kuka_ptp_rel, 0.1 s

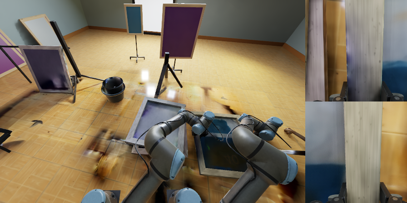R joints -139 -145 -59 -67 89 -43, 420 -928 150, 0 0 -100, -11 -99 0, 46. L joints -137 -150 -50 -72 90 -41, 469 -466 155, 0 0 -100, -11 -99 0, 46. Camera -59 -42 1145, 70 -2 -71, -1 -100 2

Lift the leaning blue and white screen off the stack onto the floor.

R: PTP_REL {A1 -0.14, A2 -0.57, A3 0.03, A4 0.60, A5 0.01, A6 -0.06}
R: GRIP(6.3)
L: PTP_REL {A1 -0.12, A2 -0.61, A3 0.23, A4 0.38, A5 0.00, A6 -0.13}
L: GRIP(5.5)
